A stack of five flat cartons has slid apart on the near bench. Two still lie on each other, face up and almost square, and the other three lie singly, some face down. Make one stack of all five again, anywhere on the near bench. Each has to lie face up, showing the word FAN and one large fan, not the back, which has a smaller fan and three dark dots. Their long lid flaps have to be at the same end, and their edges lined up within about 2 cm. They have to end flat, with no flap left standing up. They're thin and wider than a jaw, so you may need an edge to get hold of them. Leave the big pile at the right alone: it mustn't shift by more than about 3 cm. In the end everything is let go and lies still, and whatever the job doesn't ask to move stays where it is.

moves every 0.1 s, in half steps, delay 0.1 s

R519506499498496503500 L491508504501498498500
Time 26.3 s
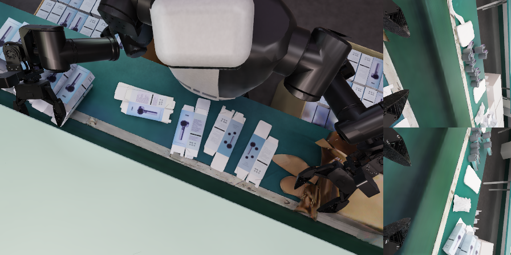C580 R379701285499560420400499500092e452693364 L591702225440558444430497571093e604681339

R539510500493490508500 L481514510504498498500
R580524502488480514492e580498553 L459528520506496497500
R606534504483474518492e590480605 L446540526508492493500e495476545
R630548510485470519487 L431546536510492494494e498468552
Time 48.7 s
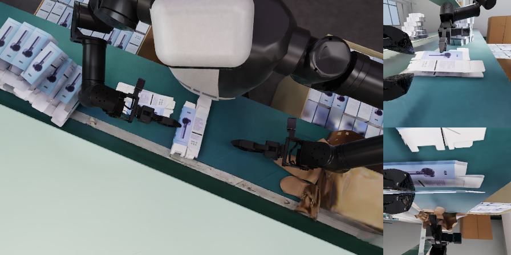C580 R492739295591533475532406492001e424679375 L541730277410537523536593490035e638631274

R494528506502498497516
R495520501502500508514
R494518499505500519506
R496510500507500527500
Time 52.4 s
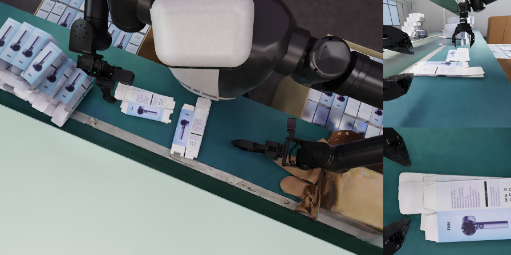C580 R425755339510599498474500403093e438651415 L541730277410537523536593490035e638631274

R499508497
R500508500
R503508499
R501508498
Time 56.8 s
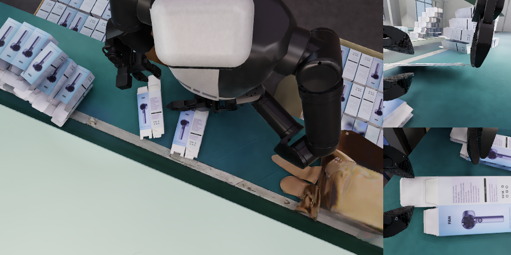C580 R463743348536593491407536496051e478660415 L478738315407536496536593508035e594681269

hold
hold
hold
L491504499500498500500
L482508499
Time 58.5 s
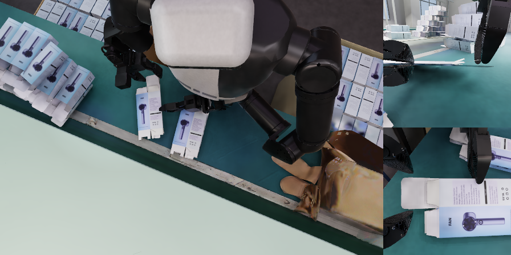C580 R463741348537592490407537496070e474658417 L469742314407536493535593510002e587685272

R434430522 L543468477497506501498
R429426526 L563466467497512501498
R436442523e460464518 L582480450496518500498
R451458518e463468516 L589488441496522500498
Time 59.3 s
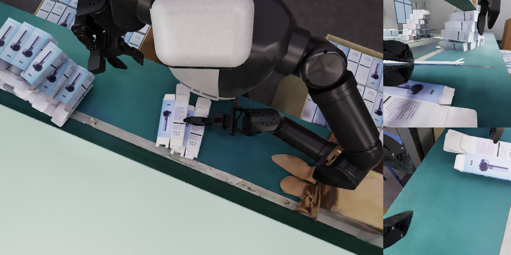C580 R447724353536593490407536496070e464650421 L496735300408536515536593498002e611658256

Re484488504 L564500445494514499499
Re481486505 L545500459496508500499
R495498501 L522500482
L508502491
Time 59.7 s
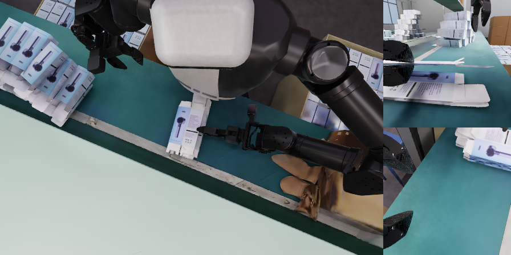C580 R447724353536593490407536496070e462649422 L508735291410537523536593492002e619646255

hold
hold
hold
hold
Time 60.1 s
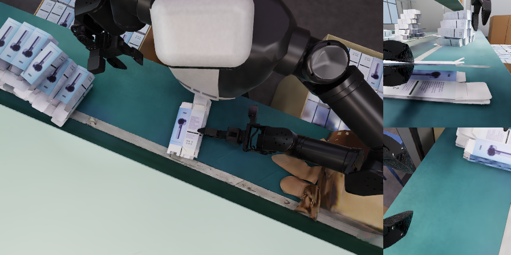C580 R447724353536593490407536496070e462648422 L508735291410537523536593492002e619645255

hold
hold
hold
L503506499499500502499
L504512500500500504499
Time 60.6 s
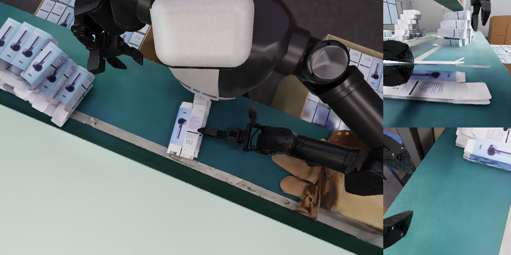C580 R447724353536593490407536496070e461648422 L508735290410537523536593491002e619646255

L511526502501498510499
L513536505504498514499
L513540505503500511517
L509532505502500508517
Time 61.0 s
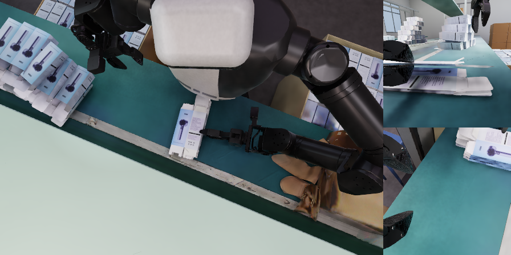C580 R447724353536593490407536496070e461648422 L511739290407529522528596493003e617650255

L505524503500498496514
L503520502497500485506
L502510501495500476500
L504510498493500468500
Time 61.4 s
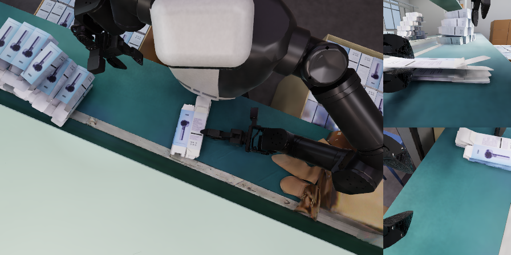C580 R447724353536593490407536496070e461648422 L512745290409535521534594491017e616651255

L504504500494500471500
L504498500493500475500
L512498500496500484500
L515494497498500492500
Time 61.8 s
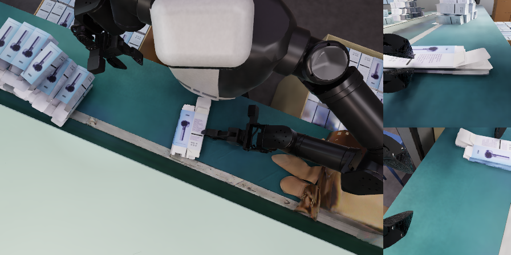C580 R447724353536593490407536496070e461648422 L514747290418553519552584487018e619646256

L535490492
L547482490
L566466482
L576450479
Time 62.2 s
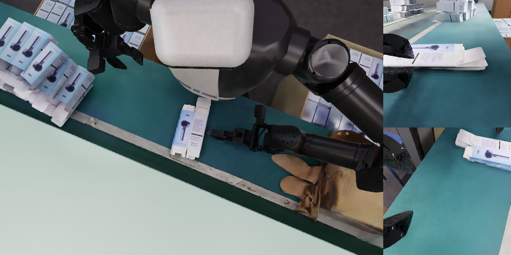C580 R447724353536593490407536496070e461648422 L521744289419556519554583486018e626640261

L579436474500496500514
L579432471500496500514
L557446473497496501513
L537460473496496502506
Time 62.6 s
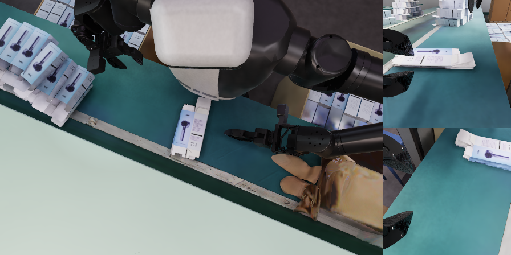C580 R447724353536593490407536496070e461648422 L538733286420556520555583487029e641629281

L515478486
L503494490
hold
hold
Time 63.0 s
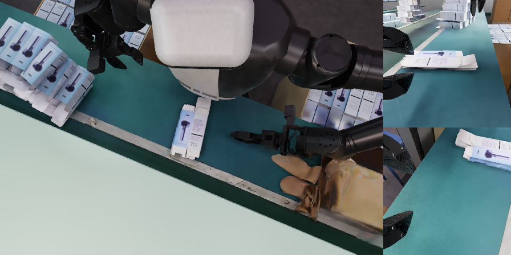C580 R447724353536593490407536496070e461648422 L541729284419555519554583487033e644627289

hold
L492502509509494496500
L485504519520488493500
L471510546540478491500
L461516563556470486500
L459520580566468485500
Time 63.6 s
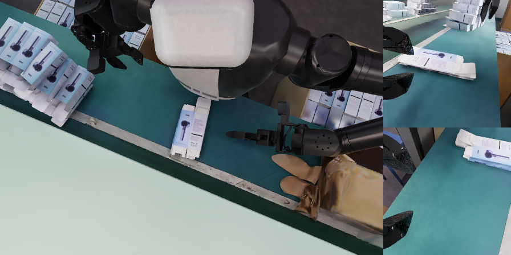C580 R447724353536593490407536496070e461648422 L536730287419556519558580512033e642628284

L455522582569466484500
L457524586570466483500
L455520590572466484500
L455520587569468484500
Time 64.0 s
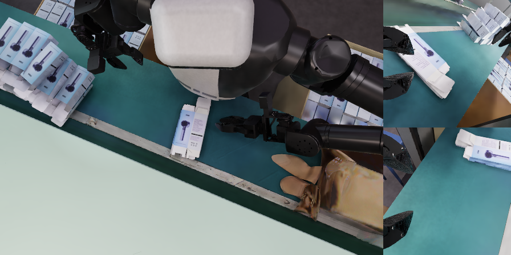C580 R447724353536593490407536496070e461648422 L527734301419554523555555563033e634635269

L454520584566468485500
L454522573553474489500
L455524566544480491500
L463524548531486495500
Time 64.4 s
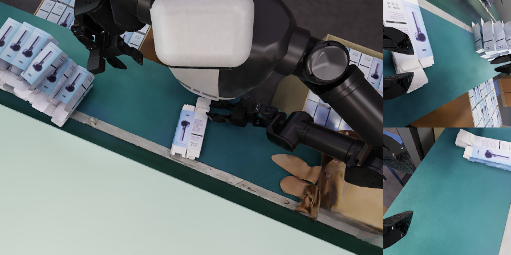C580 R447724353536593490407536496070e461648422 L517739315419551527541517590033e621647258

L472526532518492497500
L487530518508498498500
L495528509
L501526503
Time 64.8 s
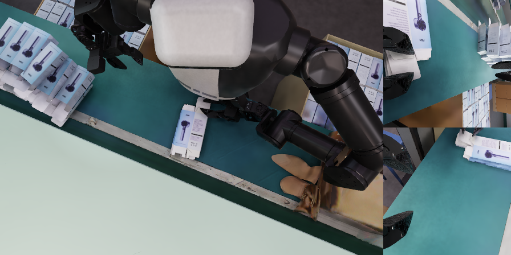C580 R447724353536593490407536496070e461648422 L513744320418550529536505593033e614655256

L499520502
L498512503
L498506503
L501486503
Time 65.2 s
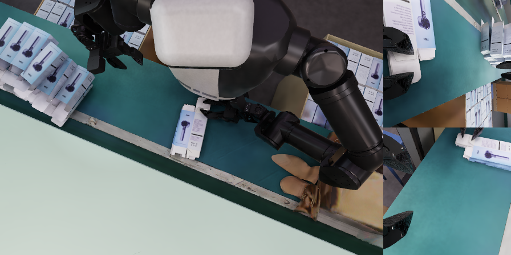C580 R447724353536593490407536496070e461648422 L513748320419550529536506593033e612657256

L502470501
L519456483
L535452467
L557458441
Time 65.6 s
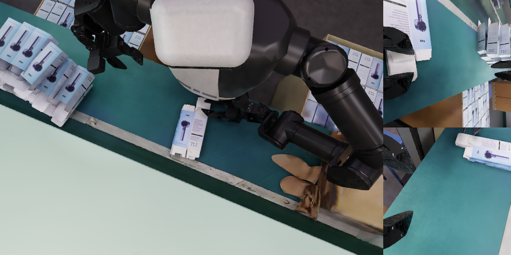C580 R447724353536593490407536496070e461648422 L515742318419550530537505593033e617652258

L572462424
L579470414
L577474415
L557484433
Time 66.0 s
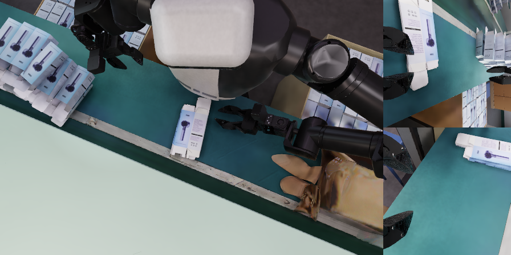C580 R447724353536593490407536496070e461648422 L529734305419549531538504593033e632637267

L538490450
L518494476
L506498490
hold
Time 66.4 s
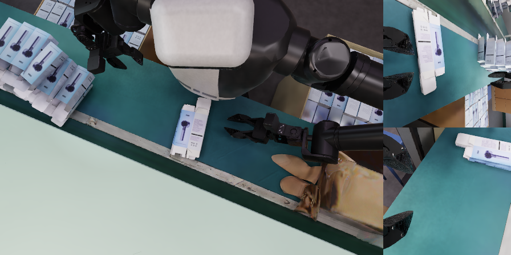C580 R447724353536593490407536496070e461648422 L536732297419550529536505593033e638631276

hold
hold
hold
hold
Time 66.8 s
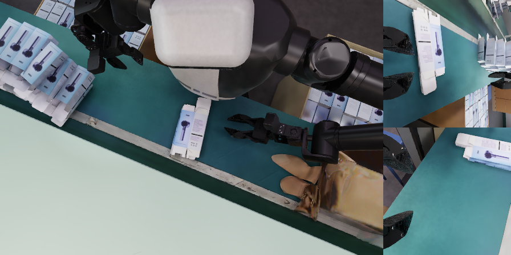C580 R447724353536593490407536496070e461648422 L536732297419550529536505593033e638631276

hold
hold
hold
hold
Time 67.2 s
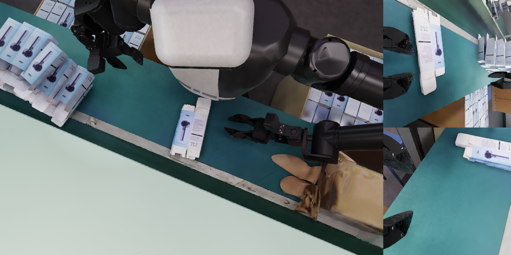C580 R447724353536593490407536496070e461648422 L536732297419550529536505593033e638631276

hold
hold
hold
hold
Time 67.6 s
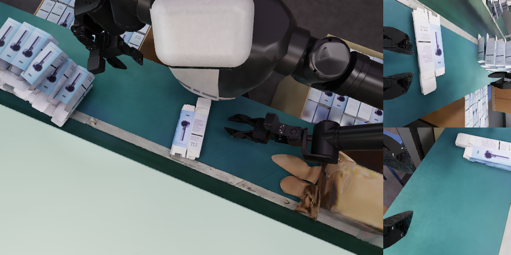C580 R447724353536593490407536496070e461648422 L536732297419550529536505593033e638631276

done
